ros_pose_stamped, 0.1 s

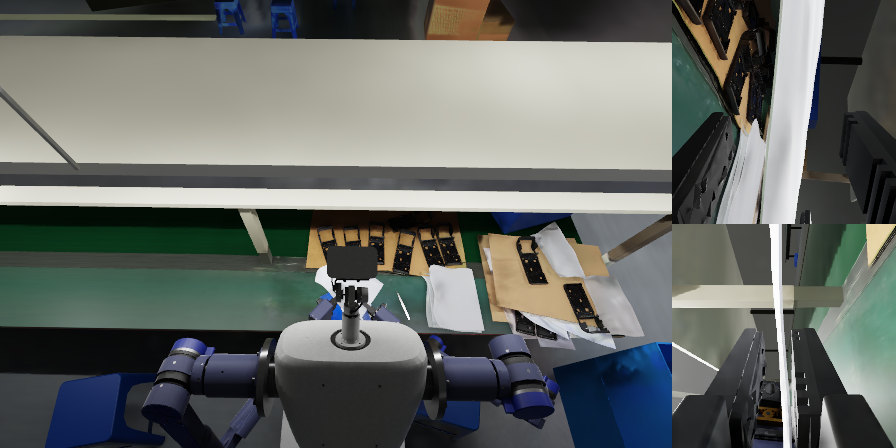R 301 -74 159, 67 74 -2, -1 -2 -100, 9. L 324 26 161, 77 -63 -14, 11 -8 99, 35. Camera -94 32 1398, 52 0 -85, 1 -100 0
right_pose: {position: {x: 0.3010, y: -0.0742, z: 0.1590}, orientation: {x: -0.668, y: 0.253, z: -0.254, w: 0.652}}
right_gripper: {position: 0.0086}
left_pose: {position: {x: 0.3241, y: 0.0255, z: 0.1611}, orientation: {x: 0.679, y: 0.327, z: 0.279, w: 0.595}}
left_gripper: {position: 0.0353}

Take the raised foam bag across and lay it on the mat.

right_pose: {position: {x: 0.3018, y: -0.0752, z: 0.1614}, orientation: {x: -0.667, y: 0.256, z: -0.252, w: 0.653}}
right_gripper: {position: 0.0000}
left_pose: {position: {x: 0.3261, y: 0.0245, z: 0.1616}, orientation: {x: 0.679, y: 0.326, z: 0.280, w: 0.595}}
left_gripper: {position: 0.0000}
